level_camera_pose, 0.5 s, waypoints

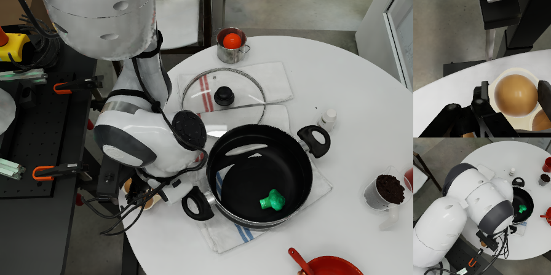R -202 722 243, -51 86 2, 3 0 100, 51. Camera 765, -2 89 46, 100 2 0
R450680311449586502503500600051

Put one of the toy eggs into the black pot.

R450680311450586502504500600000
